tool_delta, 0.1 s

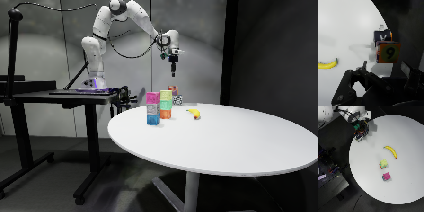R 114 12 1232, 0 100 1, 6 -1 100, 84. Camera 245, 0 20 98, 100 0 0

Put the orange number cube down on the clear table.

R502533540501501497499
